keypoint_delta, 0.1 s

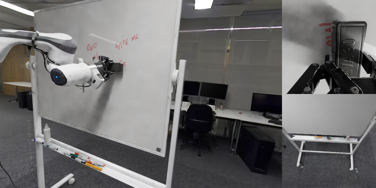R -170 -4 831, 42 -15 89, -7 -99 -14, 52. Camera 680, 1 17 99, 100 -7 0

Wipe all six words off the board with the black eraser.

R503502512501462492507542504
